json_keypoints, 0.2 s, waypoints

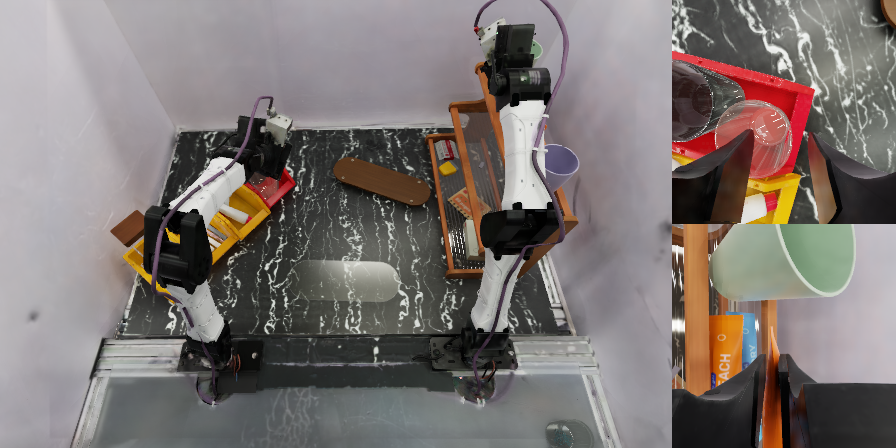R 511 -398 372, 76 -44 -48, -1 -75 66, 11. L 477 189 149, 68 -22 -70, -41 -90 -12, 41. Camera -176 2 947, 50 2 -86, 0 -100 -2
{"right": {"points": [419.7, -345.2, 430.0, 511.1, -386.4, 362.2, 510.7, -409.4, 382.7]}, "left": {"points": [394.8, 214.5, 232.8, 464.4, 161.2, 145.5, 489.3, 215.9, 153.0]}}

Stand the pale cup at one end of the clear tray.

{"right": {"points": [418.7, -346.4, 431.2, 510.0, -392.6, 367.7, 509.5, -407.5, 381.0]}, "left": {"points": [394.8, 214.5, 232.8, 464.6, 161.6, 145.6, 489.2, 215.6, 152.9]}}
